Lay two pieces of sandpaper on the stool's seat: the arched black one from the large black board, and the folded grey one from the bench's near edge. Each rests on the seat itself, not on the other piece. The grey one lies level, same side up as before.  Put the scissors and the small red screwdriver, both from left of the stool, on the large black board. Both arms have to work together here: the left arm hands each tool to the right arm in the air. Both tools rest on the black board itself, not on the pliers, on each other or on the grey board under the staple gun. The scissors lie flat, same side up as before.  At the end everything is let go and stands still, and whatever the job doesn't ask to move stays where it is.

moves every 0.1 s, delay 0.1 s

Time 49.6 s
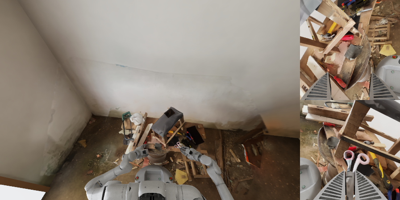C547 R578821368455567559552466578019e610754233 L488819366538578549525542413091e388756283

R532502516499512505490 L489507506497488497500
R531503517499512504490 L488507509497488497500
R533504518498513505490 L487507511497487497500
R531505517498512505490 L488507511497488497500e517519493
R530507518498511505490 L489507512498488497500e527527487
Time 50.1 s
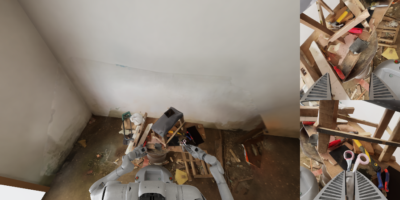C547 R594823374462566565570474567019e608758236 L482822370531580552545535418091e394764281

R531507520498512506490 L493511508496488496500
R531507521498512505490 L496512507496488495500
R530508521498512505490 L495511510496488496500
R530508522499512505490 L495511511496488496500
R531509522499512505490 L497511512497488496500
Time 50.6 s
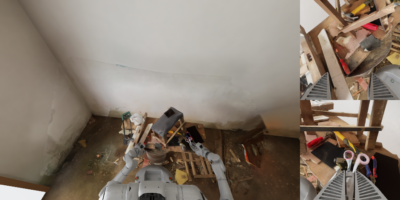C547 R609828383469565569584484552019e607762244 L477826377524581554563529428091e408775276

R519505514499508503490 L499507508498492497500
R518504515499508503490 L500509507497493497500
R523509519498510505490 L495511512497490497500
R529510523498511505490 L496511515497488497500
R529509525499511505490 L498511514497488497500
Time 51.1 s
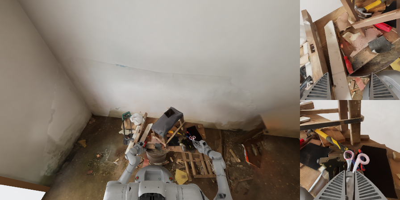C547 R620832389475566571591491540019e606765252 L475831382519582553574523437091e420781275

R528511525499512505490 L500512513497488496500
R527512525499512505490 L499512513497488496500
R516505517500507503490 L500507509498493497500
R515506518499508503490 L501507508498492497500e533503500
R518514520498510505490 L498510510498488498500e542502500
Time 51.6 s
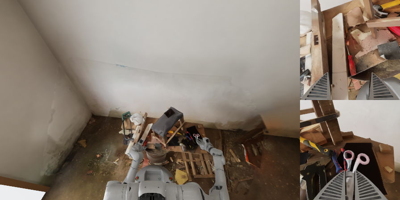C547 R633839399484567573598500522019e604768267 L472837388513584552587516453091e437784276

R519514523499511505490 L506512509497489497500
R514511521500506503490 L506514508498494498500
R508511517 L504515508e523499496
R507507516 L505514507e520499494
R505505514 L507513504
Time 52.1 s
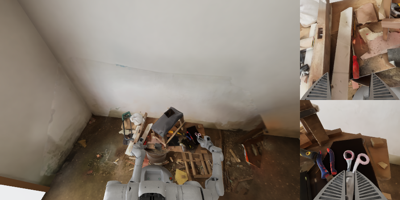C547 R640846406488568573599505511019e601768279 L472843392508586551592513464091e450784276

R503504511 L505510504
R502503509 L503508503
R501503507 L503506503
R501502507 L502506503
R501503506 L502506502
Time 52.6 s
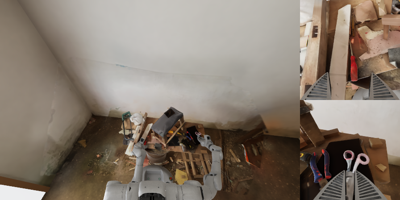C547 R643849410488567573599505511019e600767287 L474848394509586551592512464091e454784275

R500502506 L502505502
R500502506 L502505502
R500502504 L501504502
R499500503 L501502502
R498500502
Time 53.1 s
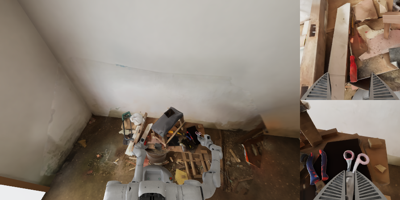C547 R644851412488567573599505511019e599766291 L475850394509586551592512464091e455783275

R498500501
R498500501
R498501501
R498501501
hold
hold
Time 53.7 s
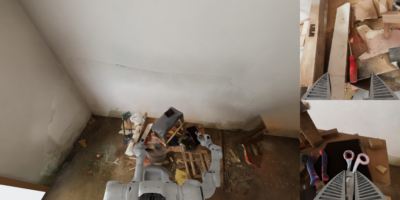C547 R643851412488567573599505511019e598766291 L475850394509586551592512463091e455783275

hold
R499501500 L501502501500499499460
R498503501 L501504501500499499460
R498505501 L502505501500500500460
R499504501 L502504500500500500480
R499503501 L502504500500500500489
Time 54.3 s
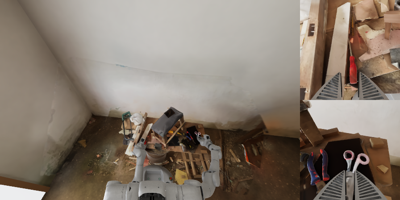C547 R643852412488567573599505512019e598766292 L475851395509586551593512464039e456783275

R499504501 L502505500e494501501
R499505501 L502506499e493501501
R500503501 L499505498
R501503501 L501505499
R501504501 L502505500
